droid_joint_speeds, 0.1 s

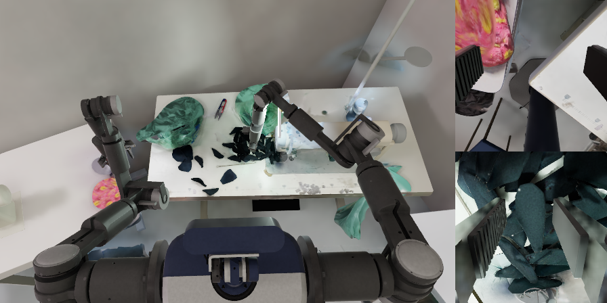R joints -22 91 28 -48 56 95 -30, 557 -107 46, 0 1 -100, 95 -31 0, 37. L joints -129 -105 89 -104 22 146 -32, 446 415 147, -8 0 -100, 65 -76 -5, 74. Camera -44 3 1221, 44 0 -90, -2 -100 -2

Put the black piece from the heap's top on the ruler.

[-0.02, 0.01, 0.00, 0.02, -0.01, -0.03, -0.02, 0.57, 0.00, 0.00, 0.00, 0.00, 0.00, 0.00, 0.00, 0.01]
